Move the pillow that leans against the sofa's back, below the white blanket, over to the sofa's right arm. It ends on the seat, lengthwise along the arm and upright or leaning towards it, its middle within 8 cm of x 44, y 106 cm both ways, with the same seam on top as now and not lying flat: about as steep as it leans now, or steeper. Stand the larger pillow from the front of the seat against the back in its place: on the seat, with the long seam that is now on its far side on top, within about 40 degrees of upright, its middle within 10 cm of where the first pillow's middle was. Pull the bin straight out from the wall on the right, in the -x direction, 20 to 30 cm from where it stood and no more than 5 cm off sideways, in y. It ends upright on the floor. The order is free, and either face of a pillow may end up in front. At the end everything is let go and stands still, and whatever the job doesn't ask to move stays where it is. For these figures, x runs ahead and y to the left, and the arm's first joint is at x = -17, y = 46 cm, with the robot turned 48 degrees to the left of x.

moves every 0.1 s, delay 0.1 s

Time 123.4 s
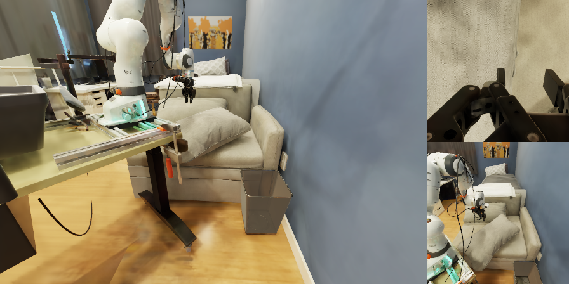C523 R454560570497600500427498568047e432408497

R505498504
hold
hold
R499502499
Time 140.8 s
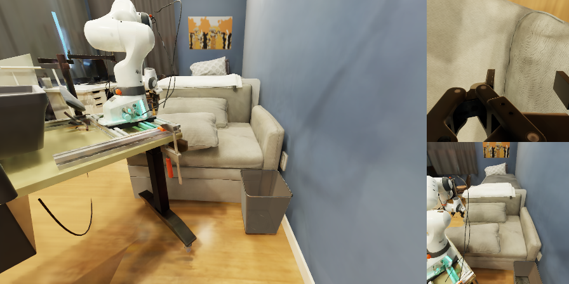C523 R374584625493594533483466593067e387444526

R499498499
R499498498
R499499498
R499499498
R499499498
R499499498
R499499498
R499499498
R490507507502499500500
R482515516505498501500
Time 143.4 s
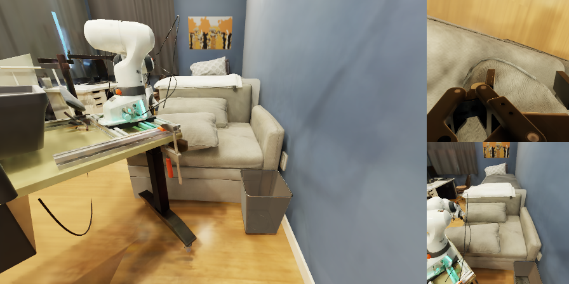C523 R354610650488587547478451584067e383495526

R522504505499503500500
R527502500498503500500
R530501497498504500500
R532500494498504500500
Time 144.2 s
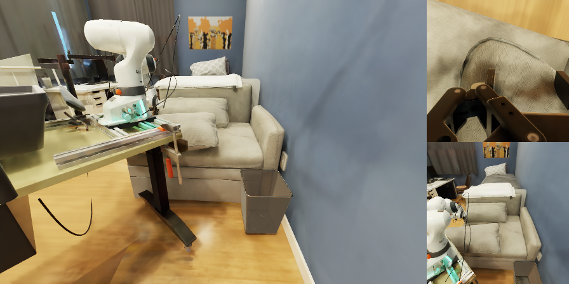C523 R364611651491587549483450585067e386495527

R533499490497503500500
R530500490497503500500
R527500490497502500500
R526501490497502500500
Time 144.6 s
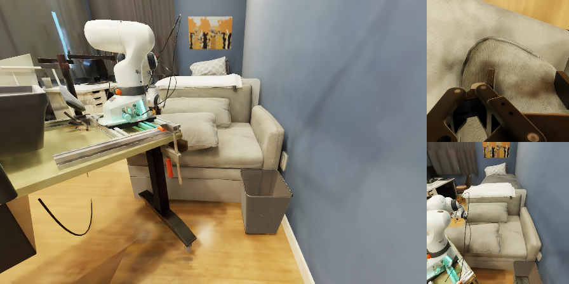C523 R370610651492587549485451586067e387491528

R527501491497502500500
R528501491497503500500
R529501491497503500500
R527501491497502500500
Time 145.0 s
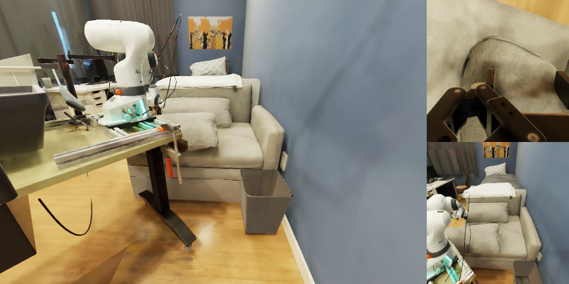C523 R372610650493587548485451586067e388489529

R524502492498502500500
R521502492
R520502493
R519502493
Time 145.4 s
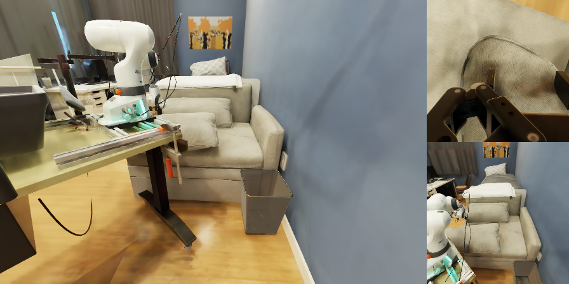C523 R373610650493587548486451586067e389488529

R519502493497501500500
R517502493
R515503494
R513503494
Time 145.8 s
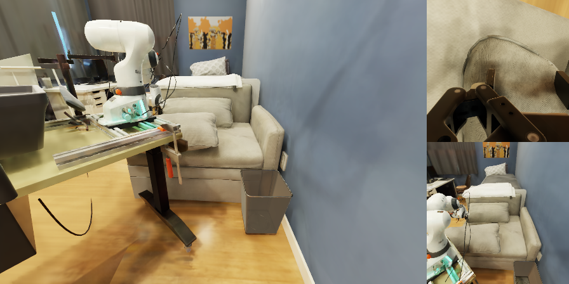C523 R375609649493587548486451586067e389487530

R511503495
R510503495
R508504495
R506504496
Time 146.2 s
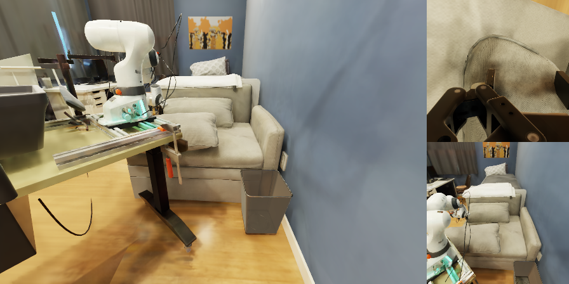C523 R377609649493588547487452587067e390486530

R504504497
R503504497
R503504497
R502504497
R502504497
R502504497
R502504497
R502504497
R502504497
R502504497
R492503496498499500500
R482503495498498500500
R472502494497496500500
R462501494497495500500
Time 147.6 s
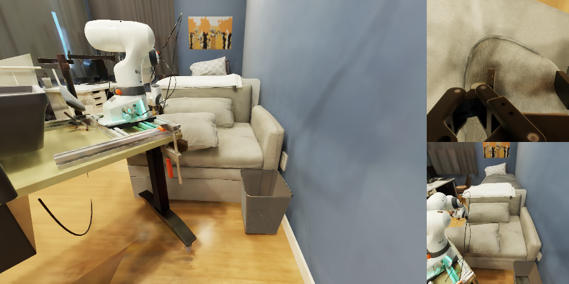C523 R377609648493588547486453587067e390485530

R455499495496494499500
R450496498497493499500
R459502500498495499500
R470509502498497500500
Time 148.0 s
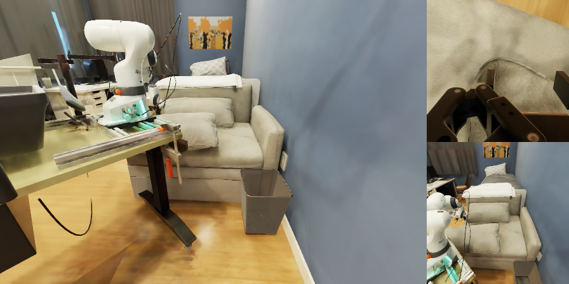C523 R369611645491590543482456588067e387486529

R481518503
R487526505499499500500
R489529506
R488528507501500500500
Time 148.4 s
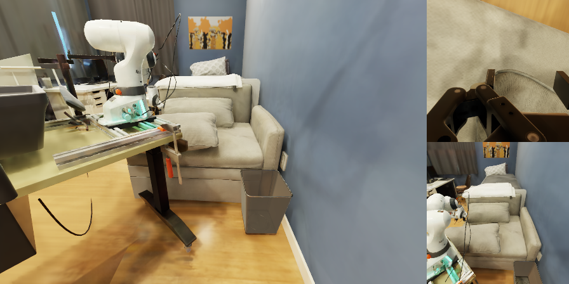C523 R368615643491591539481460589067e386489528

R486522508
R488513510
R489507512502500501500
R493504511
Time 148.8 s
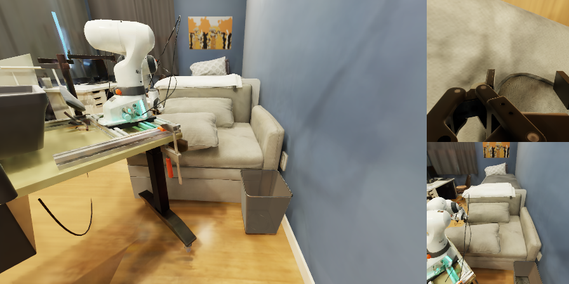C523 R369622643492592539481460590067e387497527

R496503510501501500500
R498502509
R501502509
R502501509502502499500
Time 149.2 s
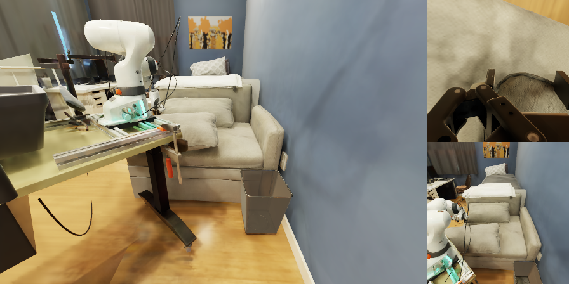C523 R370622644491592539482460590067e388499526

R501501509
R500501509
R499501508
R499501508
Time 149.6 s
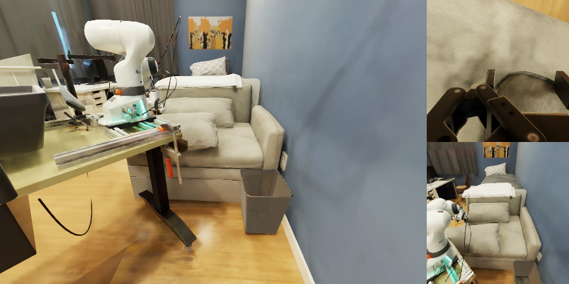C523 R370622644492592539483460590067e388499526

R499501507
R498501507
R498501507
R498501507
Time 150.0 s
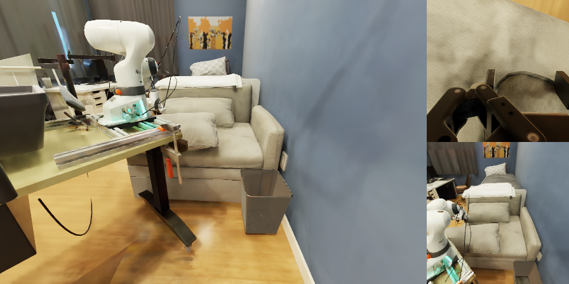C523 R370622644492592539483460590067e388500526

R498500507
R498500506
R498500506
R498500506
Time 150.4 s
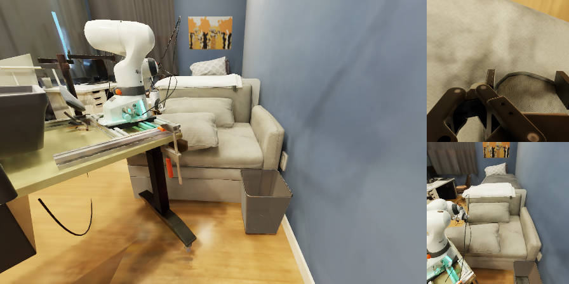C523 R370623644492592539483460590067e389500525

R498500506
R498500506
R498500506
R498499506
R498499505
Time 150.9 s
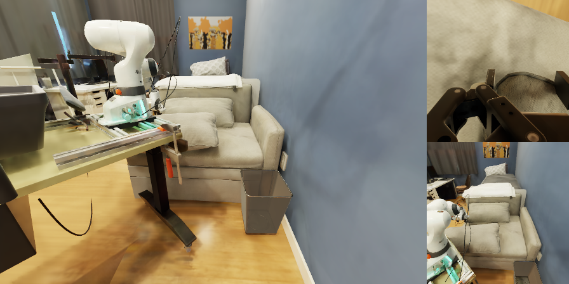C523 R370623645492591540483460590067e389501525

R498499505
R504499501499501499500
R510498496498501499500
R517497489496502499500
R523497482494503498500
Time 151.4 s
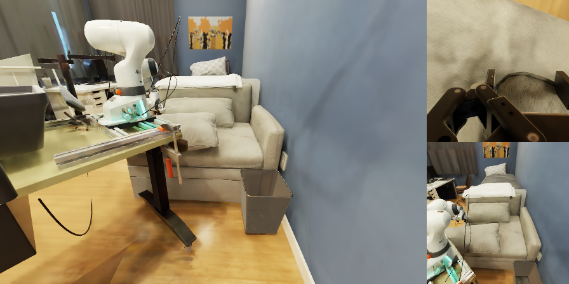C523 R371623645492592540484460590067e389501525

R528495475492504498500
R528493470492504499500
R527491467492504499500
R524490465492503500500
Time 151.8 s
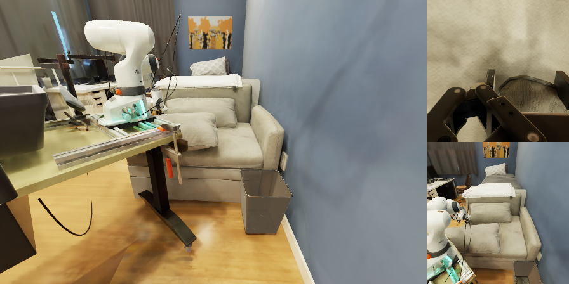C523 R378624640495594535486465593067e390495528

R521489465492503500500
R519488464492502500500
R517487465493502500500
R516486465493502501500
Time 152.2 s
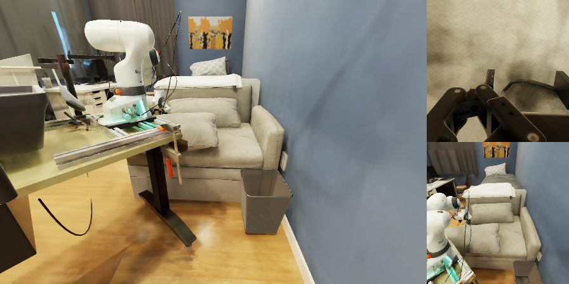C523 R388624631498596526491474596067e391485530

R516485466493501501500
R515484467493501501500
R514484468493501501500
R513483468493501501500
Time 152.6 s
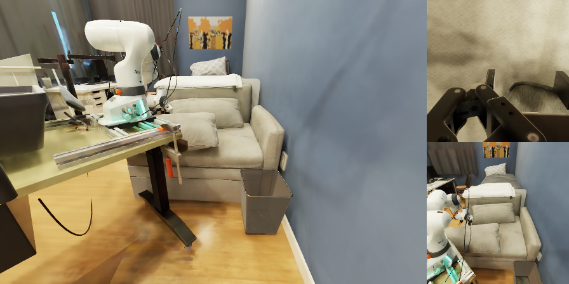C523 R396624622500598519495481598067e393478532

R513483469493501502500
R513483469493501502500
R507484478495500502500
R505484480495500502500
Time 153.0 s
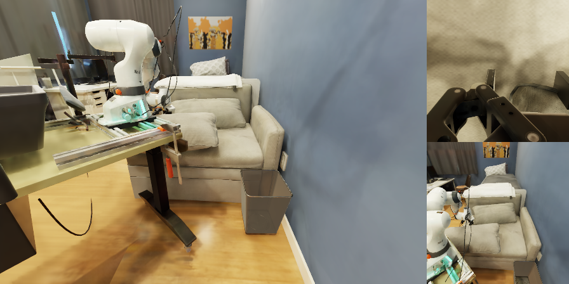C523 R403624613501599513499487599067e395472532

R503484483496499502500
R502484484496499502500
R499484489497499502500
R498485491497499502500
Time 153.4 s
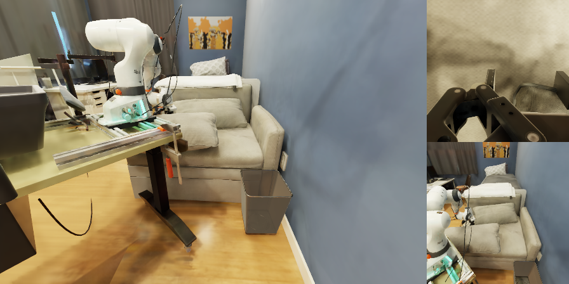C523 R406623608501600509501491600067e397469533

R497485493498498501500
R497485494498498501500
R497486494498498501500
R497486494498498501500
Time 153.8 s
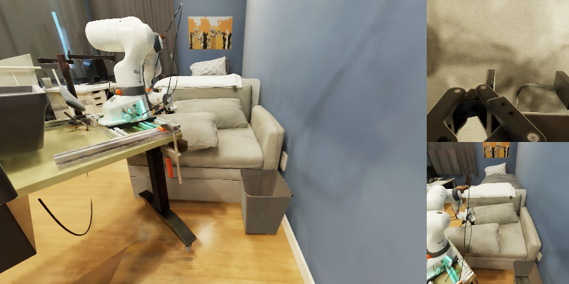C523 R409623604501600506503494600067e398467533

R498486495498498501500
R497486496
R496487498
R494487500
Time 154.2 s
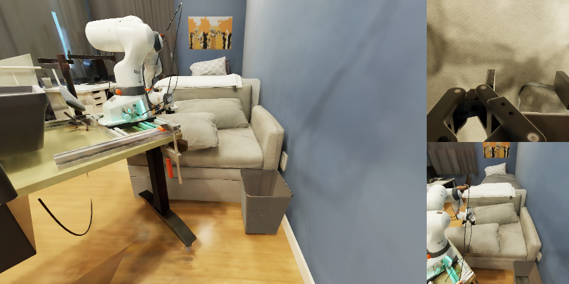C523 R410622602502600504503496600067e398466533

R493487502500497502500
R492487503500497502500
R492488503500497502500
R492488503500497502500
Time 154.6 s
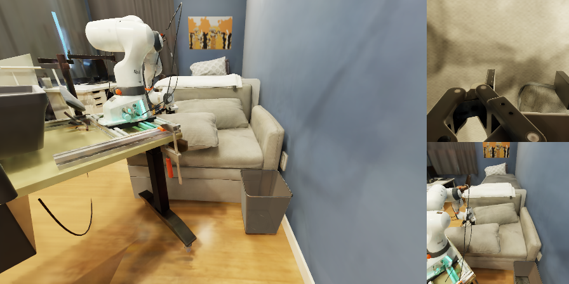C523 R411622601502600503503497600067e398465533

R492488504
R492490504
R492493504
R493497503
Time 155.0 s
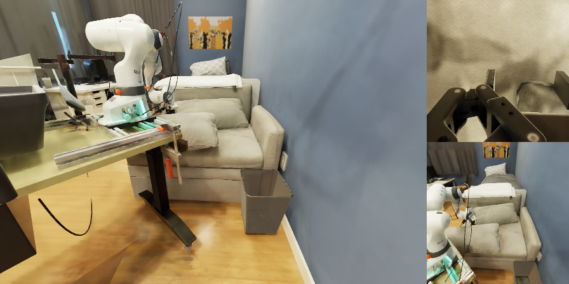C523 R410619602501600503502497600067e398463532

R493501500
R494503499
R495504499
R497503500
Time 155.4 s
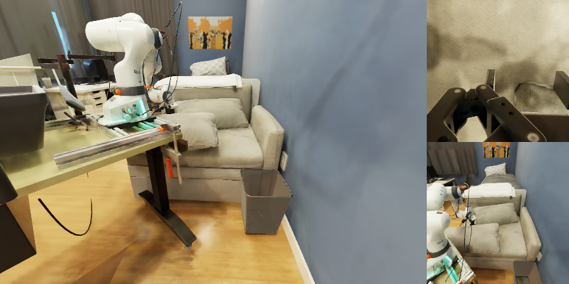C523 R409618602500600503501497600067e398462532

R499502501
R500502502
R501502502
R501502502
R501502502
R501502502
R501502502
R501502502
R501502502
R501502502
R490491502
R478480503
R472466504
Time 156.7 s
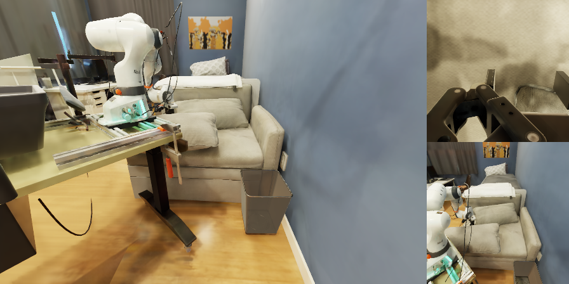C523 R408618602500600503501497600067e398462532

R469452505502501499500
R479436505502502499500
R491423505503502499500
R502417505504502499500
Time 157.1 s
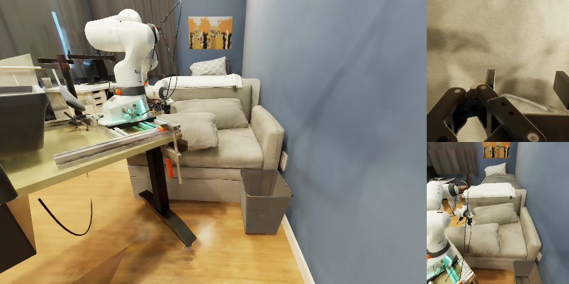C523 R400608608499600508499492600067e394455531

R507416505504502499500
R513422508505501498474
R515429511506499498474
R521439518507496497477
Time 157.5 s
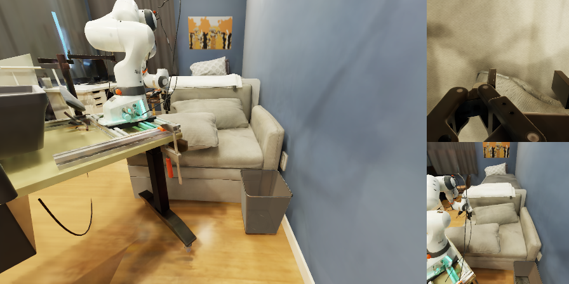C523 R402586616499599516501484599059e394441527

R527447525509495497487
R534455533511493496500
R540461542513492496500
R542464549515491496500
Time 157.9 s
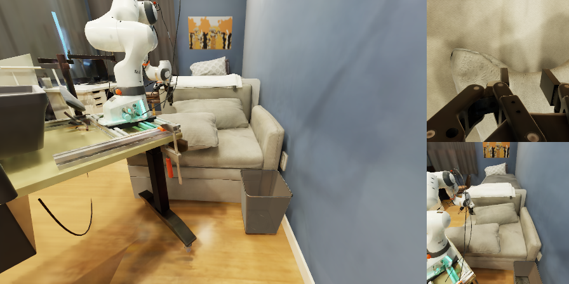C523 R410571626501597525496475597041e398434524

R540467554516491496500
R538468558516490496500
R537470561517490496500
R537472563517490496500
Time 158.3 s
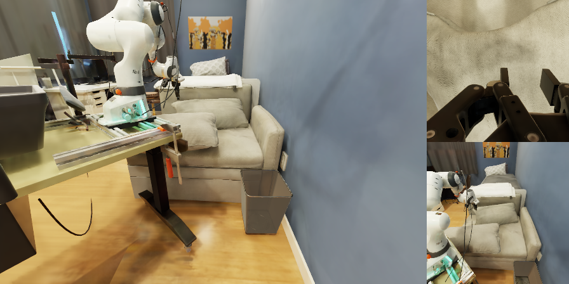C523 R423560640501592539487461591041e407435525

R537474564517491496500
R526484548513494497500
R513492532509496498500
R501499519505497498500
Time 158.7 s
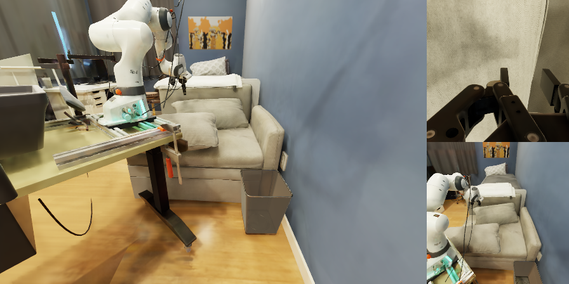C523 R435553655499586551480450584041e416440526

R494501512503498498500
R493500509503498498500
R494499507503499498500
R496500505
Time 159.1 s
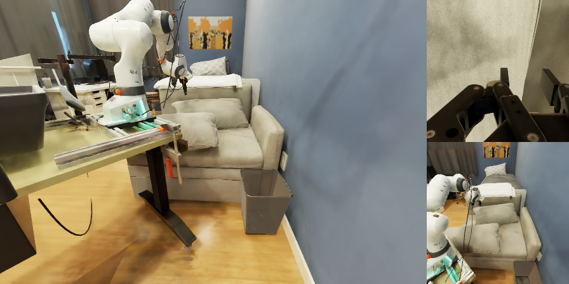C523 R435553657499585553479448583041e418442527

R498500502
hold
hold
hold
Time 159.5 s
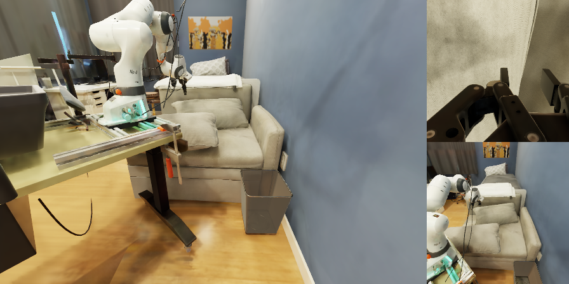C523 R434553659500584555477447581041e417443528

hold
R501513507498500501500
R502525515497499502500
R503530517496498502500
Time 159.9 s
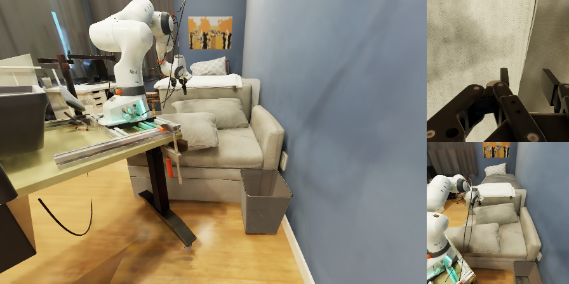C523 R434553659500584555477447581041e418445528

R504537521496498502500
R505538523496498502500
R506530520496498501500
R505525519497499501500
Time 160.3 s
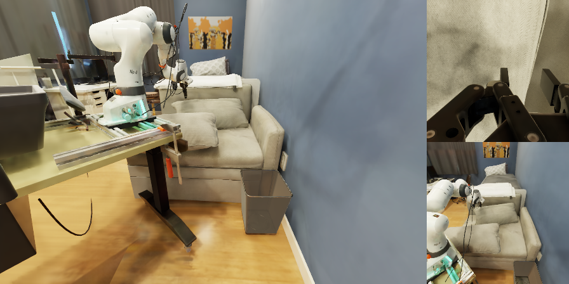C523 R434563664497585552476449583041e418455531

R504522517
R502520516
R501519514
R500517513
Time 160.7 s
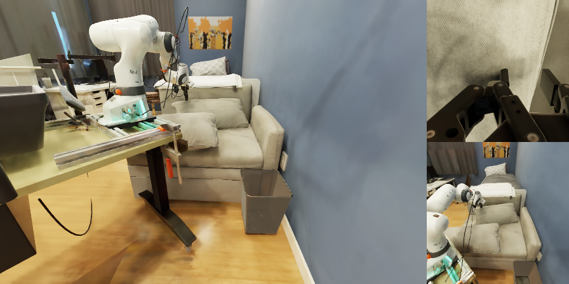C523 R434569668497586551476449583041e418466532

R500512509
R500509508
R500508507
R501508506
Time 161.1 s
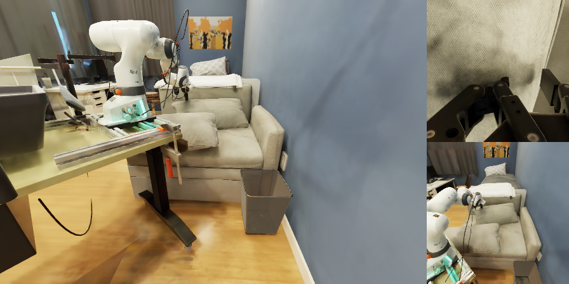C523 R434573671496585552477449583041e418474532

R501509506
R501510505
R500508504
R500506502
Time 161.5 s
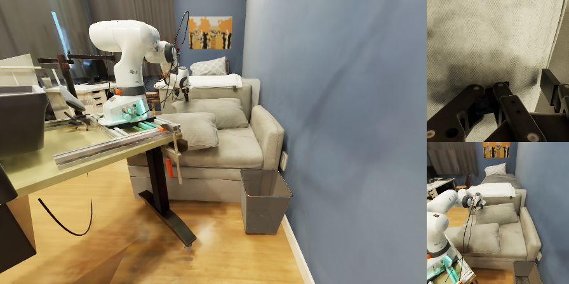C523 R434575672496586552477449583041e418479532

R500503501
hold
hold
hold
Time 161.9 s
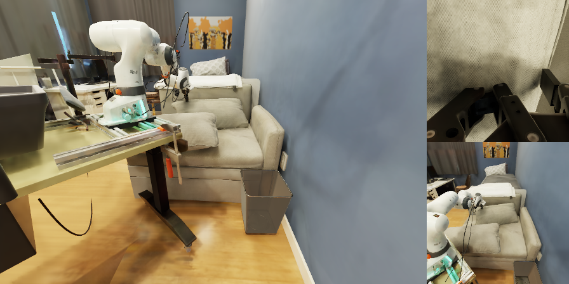C523 R434576673496585552476448582041e417483532

hold
hold
R500501499500500500460
R500501500500500500460
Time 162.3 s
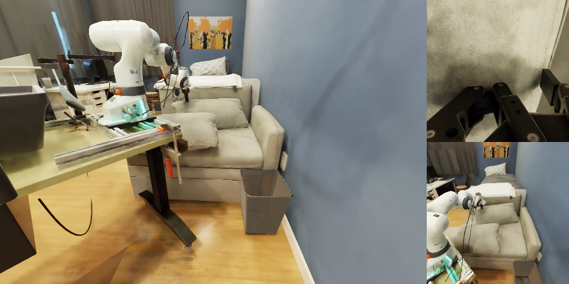C523 R434576673496586550476450583039e417483531

R500501500500500500463
R500500500500500500473
R500500500500500500482
R500501499500500500490
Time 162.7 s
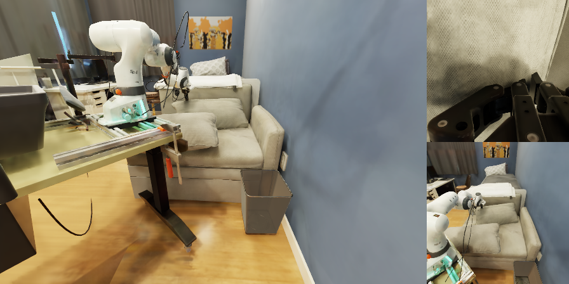C523 R434576673496586550476450583011e417483531

R500501499500500500491
R500501499500500500491
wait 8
R498490498
R496479497
R488475492500502500491
R480470488499504501491
R467469483499507501491
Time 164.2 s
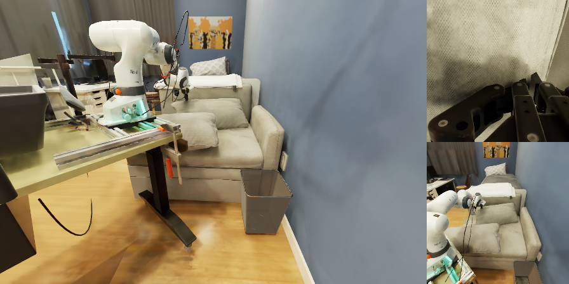C523 R434576672497586551476450583010e416480532

R458468480500510501491
R464469484500510502491
R463468482501511502491
R464468480501513502490
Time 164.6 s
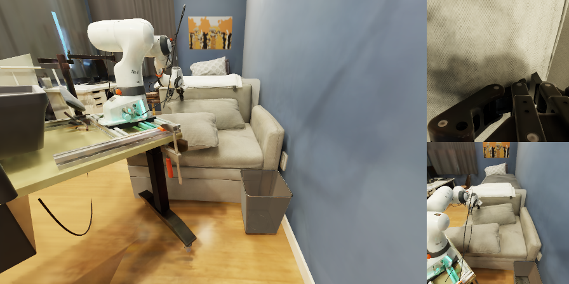C523 R423576667501587549480452585011e410469533

R475469484501511502490
R470469482501512502490
R466469481502513502490
R473470485502511502490
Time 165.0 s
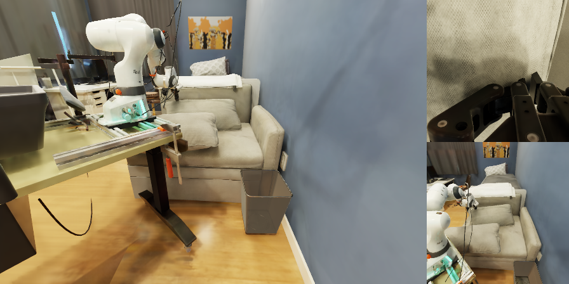C523 R415575662506587549486452587011e401462532

R469471483502511503490
R468472483502512503490
R476472487502510503490
R476474487502509503490
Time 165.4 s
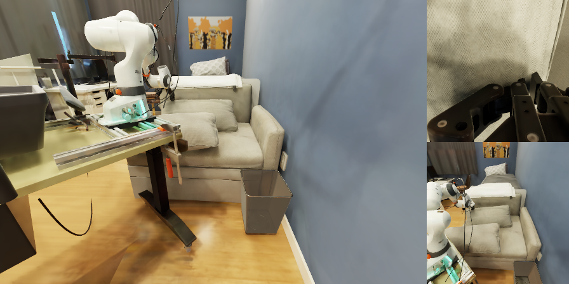C523 R406574657510587548492452588012e392458531

R477475489502508504490
R483475492502507504490
R483478493502506504490
R484480494502506504490
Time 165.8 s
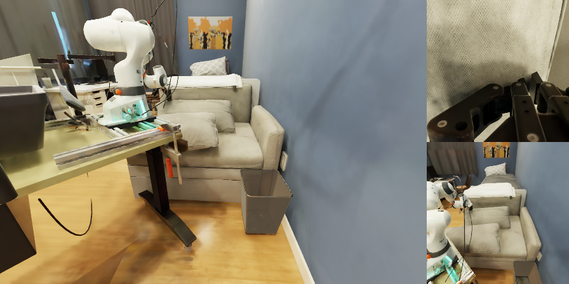C523 R401574654512587548495453588012e386456529

R485481495503506504490
R487484497503505504490
R489486499503505504490
R491487501502505504490
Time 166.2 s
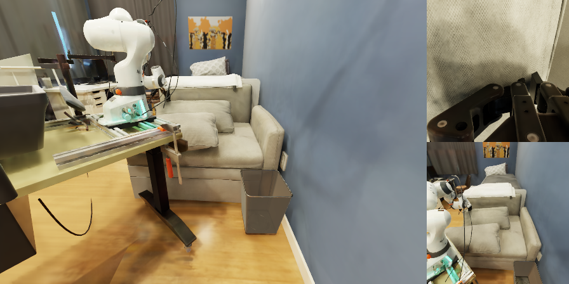C523 R399575651513587548496453588012e383456528

R493489503502505505490
R493491504502505505490
R493492504502505505490
R493492504502505505490
R493492504502505505490
R493492504502505504490
R493492504502505504490
R493492504502504504490
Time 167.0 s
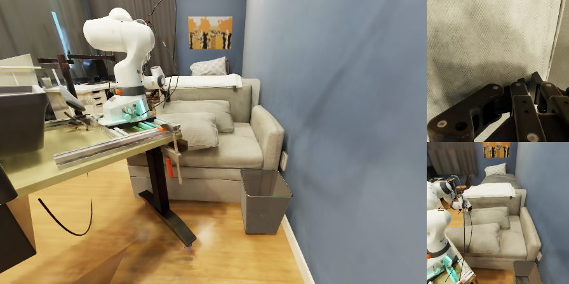C523 R398575651513587548498452588012e383456528

R494492504502502503490
R494492504
R495493503
R495493503
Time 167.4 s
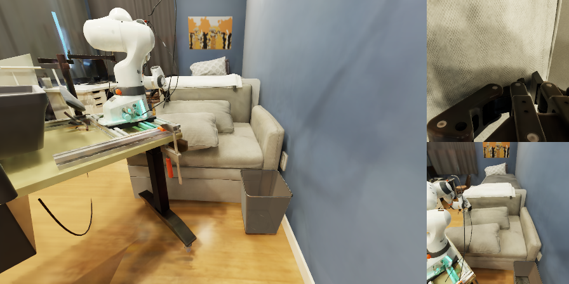C523 R398575651513587548502451587013e382456528

R496494502
R497495502
R498496501
R500497501
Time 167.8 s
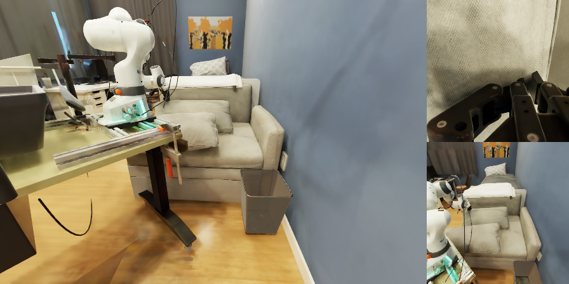C523 R396573652512587549503451587013e382455528

hold
R502499500
R502500499
hold
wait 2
